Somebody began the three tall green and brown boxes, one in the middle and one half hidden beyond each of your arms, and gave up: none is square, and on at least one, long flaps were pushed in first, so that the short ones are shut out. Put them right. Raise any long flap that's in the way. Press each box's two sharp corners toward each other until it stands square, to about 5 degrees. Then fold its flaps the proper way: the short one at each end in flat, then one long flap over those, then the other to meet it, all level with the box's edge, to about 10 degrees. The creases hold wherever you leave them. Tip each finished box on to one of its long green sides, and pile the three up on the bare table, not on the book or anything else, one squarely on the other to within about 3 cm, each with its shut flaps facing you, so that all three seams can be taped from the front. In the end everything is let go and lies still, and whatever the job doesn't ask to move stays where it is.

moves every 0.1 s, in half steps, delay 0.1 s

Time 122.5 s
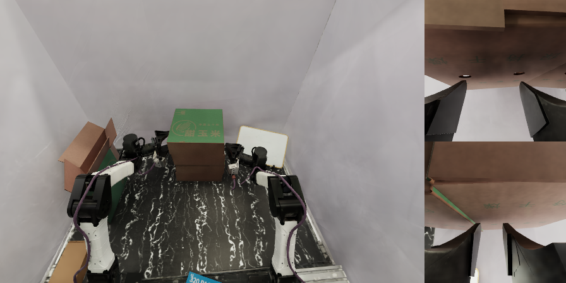C545 R522670404409501542499400500034 L456657406592503538500600493076

R486548503490500501500 L507470487
R490548503490500501500 L505470488
R490548503492500499500 L505470488
R490548503492498499500 L505470486
R490548503492498499500 L505470488
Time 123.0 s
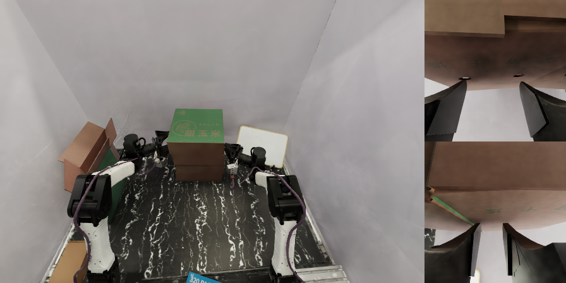C545 R521670404409501542499400501034 L457657406592503539500600493076

R490544501492498499500 L503476492
R492530499 L500488496
R494528502492500499500
R496528502490500499500 L502504498
R498528502490500499500
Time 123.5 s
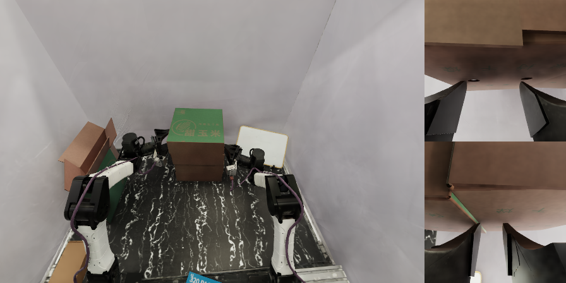C545 R520672404409500542499400499034 L456653405592503540500600495076

R500526502488500499500 L502504500
R500526502488500499500
R500526502488500499500
R502522500488500499500 L494502498
R502514500490500499500 L486500495
R502504500490500499500 L471496492498498498500
R504492500490500499500 L455490486496496498500
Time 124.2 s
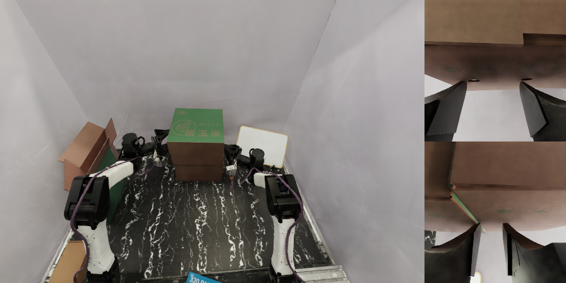C545 R520672404409500542499400499034 L456654405592503540500600493076

R506486500490500499500 L447478480494490494500
R508480499490500499500 L437464479493484489500
R525476494490502501500 L439460479489478485500
R539472489492504503500 L443458483487474483500
R550468478487506509500 L445462488483470483500
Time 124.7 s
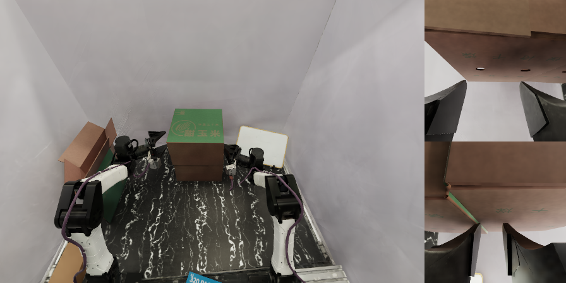C545 R519672404409502541499400502034 L450651399589501545505599487076

R555466466481508517500 L442466491483466483500
R548464454474510526500 L440470495481464482500
R528462444469510534500 L438474497479462480500
R515460441467510540496 L438478501479462480496
R501458438466508544500 L440486501477462480500
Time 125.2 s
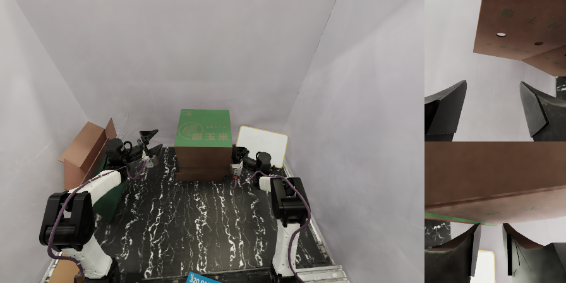C545 R530671400416497554513402516033 L444644395581498559517596480076

R499460440466508544495 L442490503475462480495
R497456442468510546500 L442496503473462480500
R497452442470510546500 L443498506473460480500
R502424448482516545500 L447500506473460480500
R510394453495522544495 L451504506473462480500
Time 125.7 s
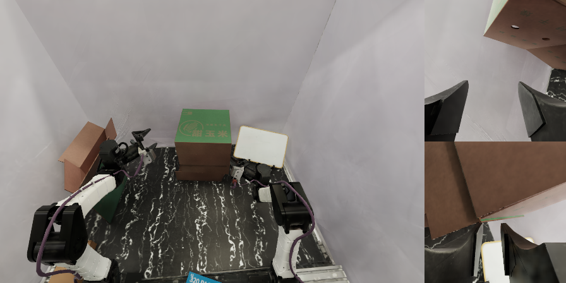C545 R528681389421499562537420547028 L438640393569499573530591473071

R512382455499524544495 L456506505473462480500
R510384453501524544493 L458508505473462480495
R506390450501524544500 L461510505473464480495
R499396442498524546495 L463508505473464480495
R495398435498524546500 L463506505475464480500
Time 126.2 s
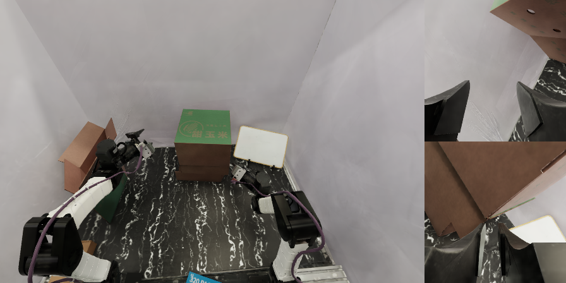C545 R528679379432498574560441553020 L432639392554503584544584468067

R492400429498526546495 L461500505475464480500
R494406425496528548500 L461488505479464480500
R492416421494528546494 L460478503483464481500
R492424421492528546500 L458466503487466483500
R501428438497526538500 L464464501491472485500
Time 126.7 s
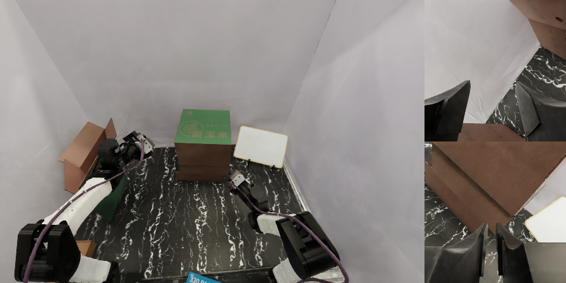C545 R521674362443497582577463553012 L428643391539513591558573464066

R503432440497526538500 L460462501493472487494
R503438438495526538500 L460462499493474485494
R499444436495524536500 L462464497493474487500
R498442430495522538495 L456458495493474485500
R501442430493526540495 L451454490493474485500
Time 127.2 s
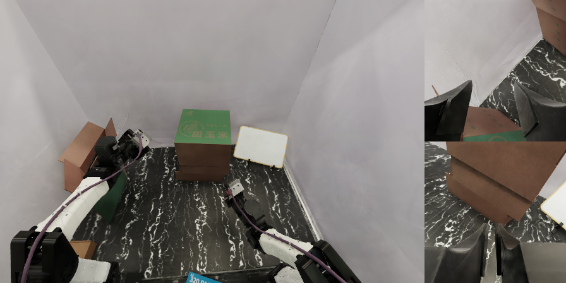C545 R516672347451499587586481548010 L423641389528519594567566466060

R507448438493524538500 L451454490493476487500
R507450436491526539500 L445454486493474487495
R511458435485528543500 L433454483491470485495
R512464447487526537500 L437460487493472487500
R516462445485528541500 L433458483491472487500
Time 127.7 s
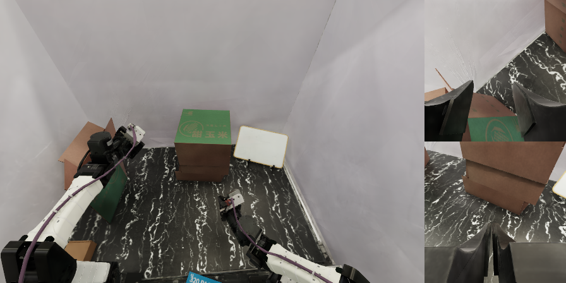C545 R511670331458503590591501542005 L417636385519525595575559469056

R518462447482532545500 L429458478489470485500
R513456437478530550494 L422458474487468483500
R513444439477532558494 L420456472487464483500
R522438450475536560500 L426464472485464483494
R526446454473536560500 L430470472483466483494
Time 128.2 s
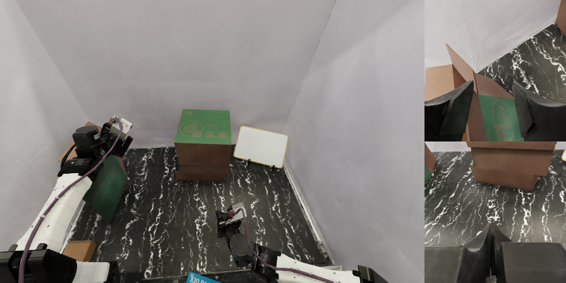C545 R510670318467513593593523530000 L407631381506533594584550477054

R529456458471536558500 L436480477481466482500
R531464460471534558500 L437492483481466482500
R530468476480530547500 L452506494483472487500
R532470480480528545500 L458518501483474487500
R529470484481526543500 L461518505483474487500
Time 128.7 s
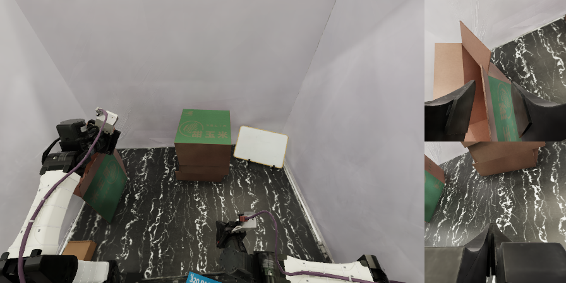C545 R512668309476523594587547511000 L400627375496541591590541485050

R523464484483522543500 L461510507487474489500
R519466485485520541500 L461502509489474489500
R521470490487520537500 L463504507491476491500
R519468489489518535500 L465504509491478491500
R517464491489518535500 L465504509492478493500
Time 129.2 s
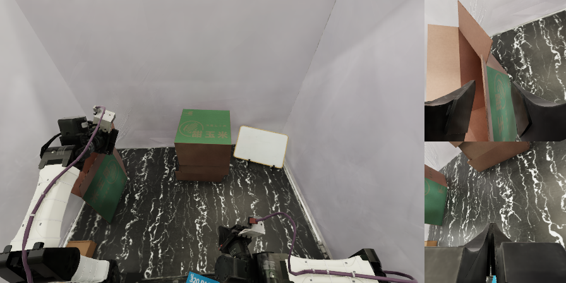C545 R514668304480532593580559497000 L398629374490549587594534491050

R517464493491516533500 L467504511492480493500
R514464495491516533500 L467502511494480494500
R510464499496512528500 L471500514496484496500
R506466502498510524500 L473500514498486498500
R502466504500506520500 L473498516500488500500
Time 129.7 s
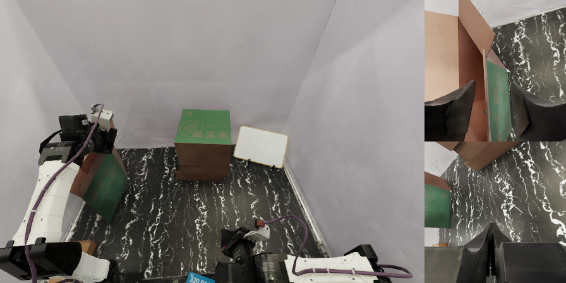C545 R516667302483536592575566488000 L397629373487553584595531495050

R500466506503504518500 L475498516502490500500
R498464506503504518500 L475494518502490500500
R496464506503502516500 L479496516502492500500
R496470506503502514500 L487494513
R498478504503502510500 L494496506
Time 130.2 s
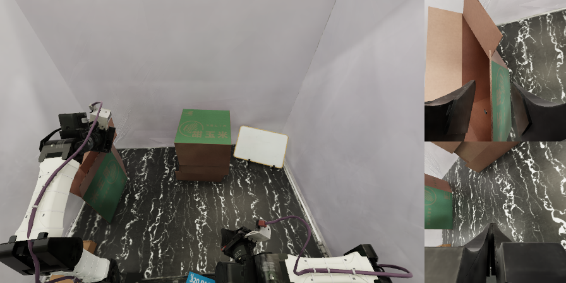C545 R516665302482536592572568487000 L394630375483554583595530499050

R500484504503502508500 L498494502
R500490504504502504500 L500494502
R500494504 L500494500
R500496504 L502494502
L502496502
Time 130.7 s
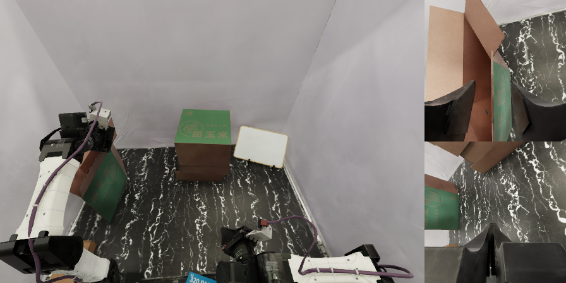C545 R516664302481534592569571488000 L393630375483554583595530500050

L502496502
hold
hold
hold
hold
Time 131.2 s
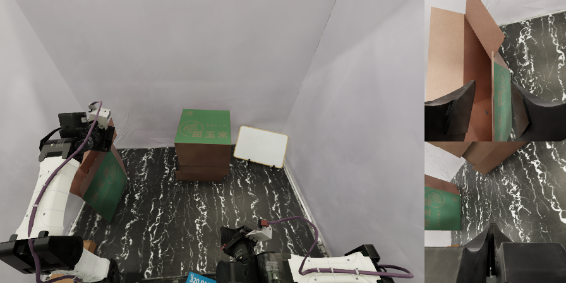C545 R516663302481534592569571488000 L393629375483553583595530500050

hold
hold
L498508498
L496516498
L488534497500500500492
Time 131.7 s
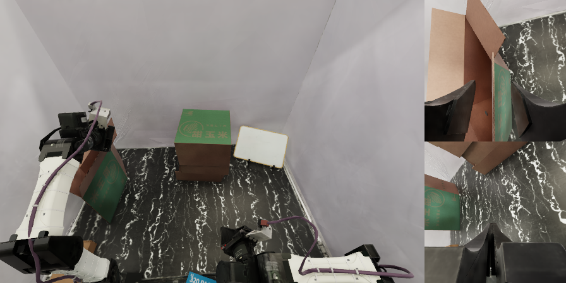C545 R516663302481534592569571488000 L393629376483552584595531500050

L482554495498500498492
L479560490498500498484
L483548491502502498489
L492526493506504500477
L500512496508506501484
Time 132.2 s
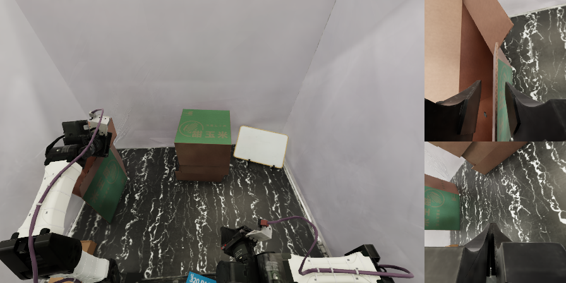C545 R516663302481534592569571488000 L389640375480555581596529503028

L504500496506506500478
L506498494504506500489
L507502492502506500494
L505502490500506500500
L505504490
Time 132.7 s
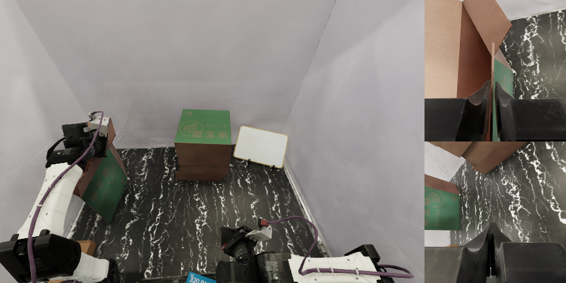C545 R516663302481534592569571488000 L389640376481552583595530504004

L505504488
L505504490500504500496
L505504492
L502504496
L500506500
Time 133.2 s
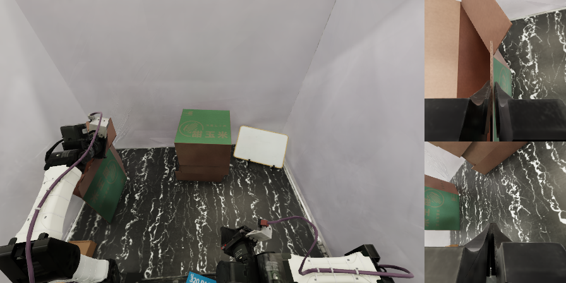C545 R516663302481534592569571488000 L389640375482552584596529502002

L500506500
L500502500
L500498500
L500482500
L500468500
L504454496
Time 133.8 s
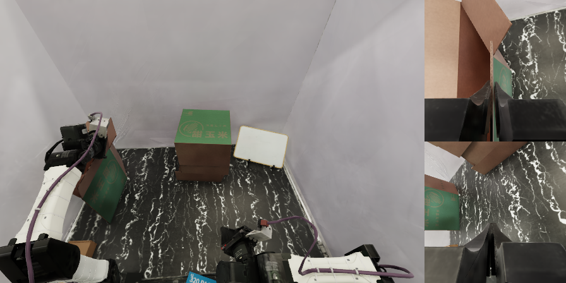C545 R516663302481534592570571488000 L389639374483553583596529501002

L508442497
L521446488500496500499
L534456481
L547462470498492500499
L557460458498490500499
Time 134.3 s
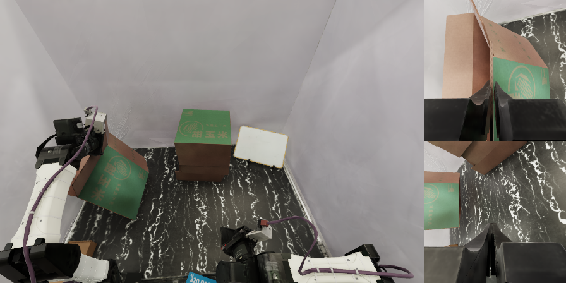C545 R516663302481534592570571488000 L393632372484554583596529500002

L559450444502486500499
L559438432506484500499
L539440441510484499499
L539446439510484499499
L539458439508486499499
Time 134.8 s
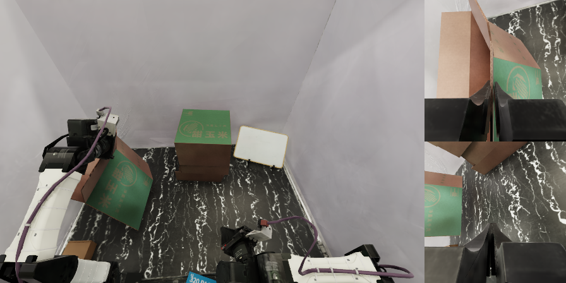C545 R516663302481534592570571488000 L406627363484555582596530499002

L543468439506486500499
L551472434506492500499
L548478430506492500499
L546486427504492500499
L546496425502494500499
